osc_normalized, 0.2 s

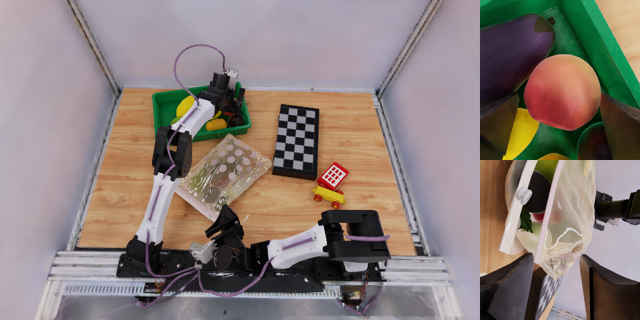R 137 74 110, 79 51 -33, 29 17 94, 46. L 620 83 55, 72 -22 -66, -29 -96 1, 84. Camera -173 29 959, 51 0 -86, 1 -100 1

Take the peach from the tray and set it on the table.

[0.016, 0.011, -0.008, -0.004, 0.001, 0.003, -0.04, 0.014, -0.003, -0.017, 0.000, 0.000, 0.000, -0.96]
